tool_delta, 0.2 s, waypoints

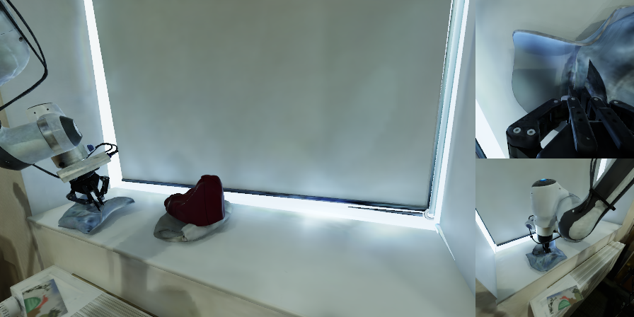R -482 295 739, 19 96 21, -66 28 -69, 11. Camera 339, -1 21 98, 100 5 0

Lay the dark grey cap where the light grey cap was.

R492486508502501504489
